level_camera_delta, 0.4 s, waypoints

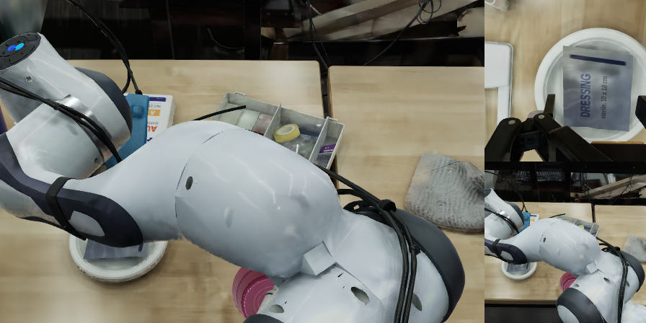R -207 827 584, 18 98 3, 2 2 -100, 80. Camera 900, -1 77 64, 100 1 0

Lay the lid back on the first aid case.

R450483602497509518450
